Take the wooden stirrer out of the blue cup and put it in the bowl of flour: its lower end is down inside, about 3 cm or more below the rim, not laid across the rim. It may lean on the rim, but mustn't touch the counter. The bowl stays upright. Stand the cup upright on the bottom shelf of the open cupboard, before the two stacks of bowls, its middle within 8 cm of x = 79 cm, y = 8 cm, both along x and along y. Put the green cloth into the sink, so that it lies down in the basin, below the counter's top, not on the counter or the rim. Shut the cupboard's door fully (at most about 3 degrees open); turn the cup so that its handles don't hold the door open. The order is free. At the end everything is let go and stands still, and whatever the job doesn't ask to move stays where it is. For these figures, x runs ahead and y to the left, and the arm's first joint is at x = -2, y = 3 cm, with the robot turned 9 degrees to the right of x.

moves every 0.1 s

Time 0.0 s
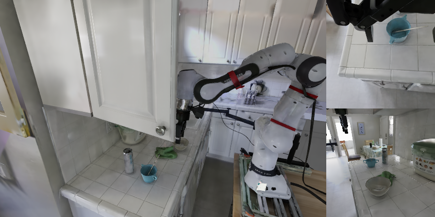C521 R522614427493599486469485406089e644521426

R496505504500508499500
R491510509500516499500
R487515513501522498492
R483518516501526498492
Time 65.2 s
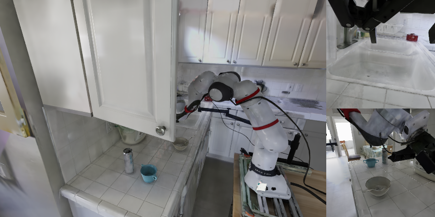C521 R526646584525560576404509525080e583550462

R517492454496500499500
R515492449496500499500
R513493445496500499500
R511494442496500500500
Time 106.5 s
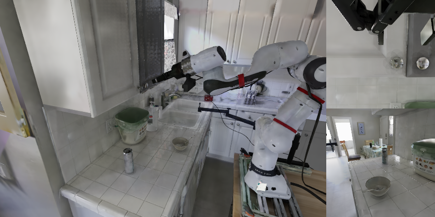C521 R491544466419542540456500410060e656523427

hold
hold
hold
hold
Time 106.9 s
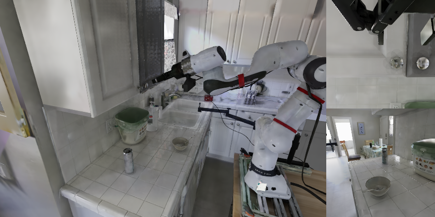C521 R491544466419542540456500410060e656523427

hold
hold
hold
hold
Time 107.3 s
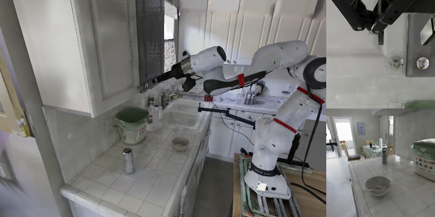C521 R491544466419542540456500410060e656523427

hold
hold
hold
hold
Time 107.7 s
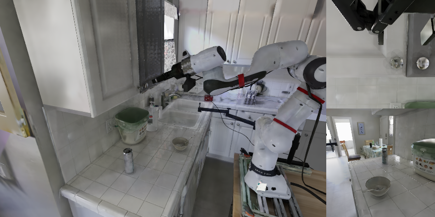C521 R491544466419542540456500410060e656523427

done
